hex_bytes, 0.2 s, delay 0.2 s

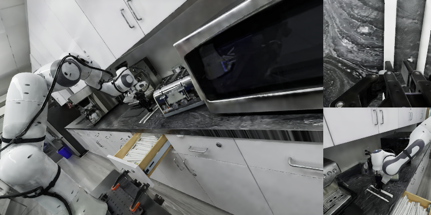R -306 337 1058, 1 100 1, -72 0 69, 17. Camera 371, -20 32 93, 85 53 0

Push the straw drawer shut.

90B80A7FB8367BF804CA4
